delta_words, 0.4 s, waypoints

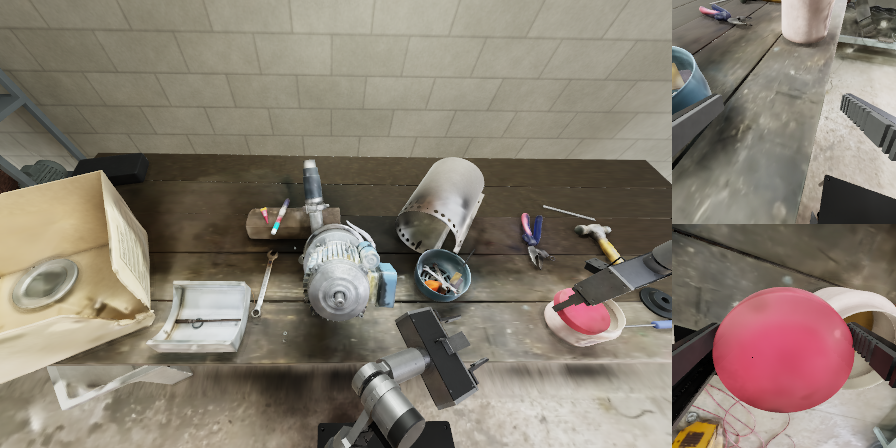R 543 553 198, 0 100 0, 95 0 30, 91. L 309 611 132, 82 49 30, 34 0 -94, 88. Camera 701, 2 81 59, 100 -2 0

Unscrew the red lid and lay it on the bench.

R right 39 away 6 cw 1 close 31 L close 1
